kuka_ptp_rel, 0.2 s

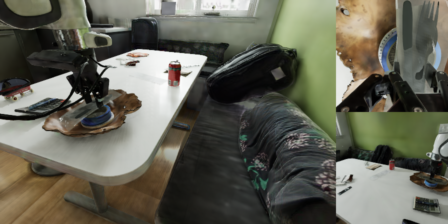R joints -1 15 -2 -145 3 165 -26, 471 -35 75, 6 -2 -100, -34 94 -4, 41. Camera 267 -510 327, 66 55 -51, 65 -76 4

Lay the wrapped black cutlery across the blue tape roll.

PTP_REL {A1 0.08, A2 0.02, A3 -0.07, A4 0.07, A5 0.04, A6 -0.05, A7 -0.01}
GRIP(0.6)
